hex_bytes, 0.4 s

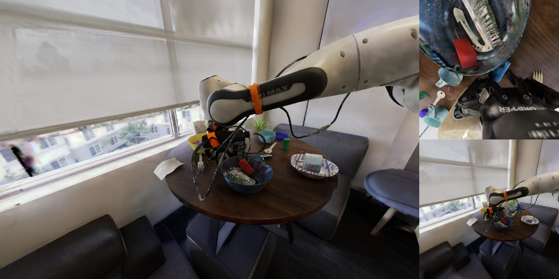R 40 329 518, 13 99 6, -99 13 1, 52. Camera 348, -3 38 92, 100 7 0

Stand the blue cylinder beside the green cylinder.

7FE7FD8038008008006C6
